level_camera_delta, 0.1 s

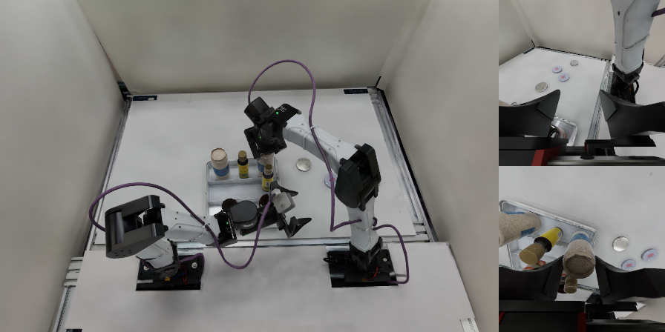R 38 807 531, -14 92 37, 92 -1 38, 59. L 134 768 318, 93 0 37, 37 0 -93, 85. Camera 950, -2 86 51, 100 2 0

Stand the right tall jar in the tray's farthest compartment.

R502506499502500503459 L500500500500500500501
